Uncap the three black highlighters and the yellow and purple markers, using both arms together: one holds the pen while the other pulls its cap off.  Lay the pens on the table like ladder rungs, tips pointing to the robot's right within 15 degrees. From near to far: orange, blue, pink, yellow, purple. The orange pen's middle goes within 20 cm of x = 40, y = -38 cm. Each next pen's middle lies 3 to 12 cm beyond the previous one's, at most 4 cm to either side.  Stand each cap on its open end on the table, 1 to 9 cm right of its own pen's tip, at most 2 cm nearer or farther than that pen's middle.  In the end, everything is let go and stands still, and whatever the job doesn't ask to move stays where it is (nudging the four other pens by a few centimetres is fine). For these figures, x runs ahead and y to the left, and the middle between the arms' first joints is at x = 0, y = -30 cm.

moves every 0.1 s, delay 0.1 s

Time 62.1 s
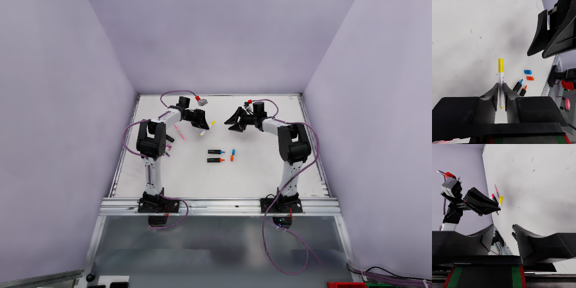C561 R512718402416544533546589497054 L487726406580557518556442441012

R500494498 L521485487518528491490
R500496499 L510484488538534494490
R500498499 L506483493556541495490
R500498499 L507481494566545495490
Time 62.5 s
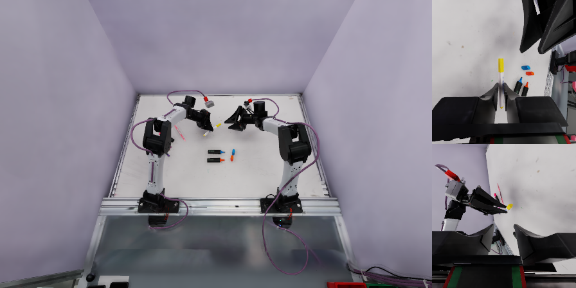C561 R512716402415542532544590499054 L492728404584553505537449422012

R494501499 L508475495553535494490
R488505499 L509470500538524493490
R483507499 L510469504524514492490
R481509501 L509473503515509493490
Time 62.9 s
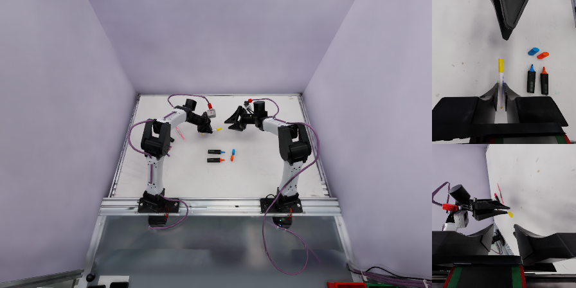C561 R512716402415542532544590498054 L493728401585553501510486402012

R480511502 L508475500510507493490
R483513503 L508476499507505493490
R488514505 L508477498505504494490
R490517505 L506482498503503495490
